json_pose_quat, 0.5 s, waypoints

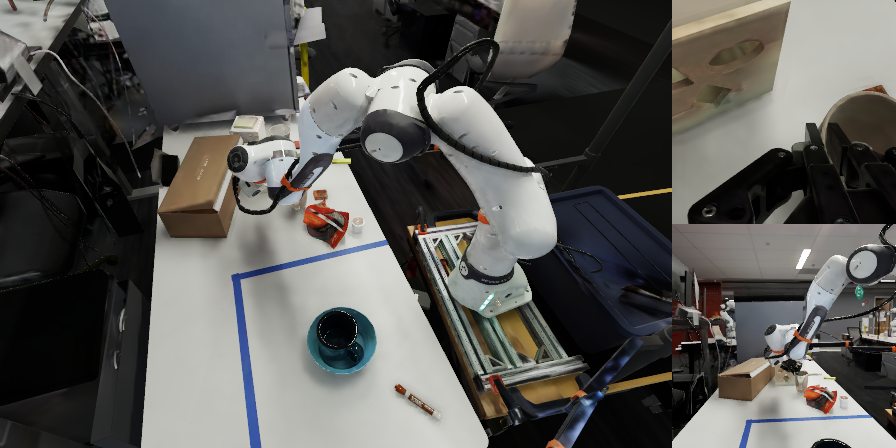R 485 -486 109, -33 -56 -76, -92 39 11, 9. Camera 469 434 899, -11 -66 -74, -99 17 0
{"arm": {"position": [0.485, -0.486, 0.109], "rotation": [0.314, 0.534, -0.771, 0.146], "gripper": 0.009}}

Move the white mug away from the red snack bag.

{"arm": {"position": [0.531, -0.312, 0.155], "rotation": [0.329, 0.457, -0.819, 0.107], "gripper": 0.000}}
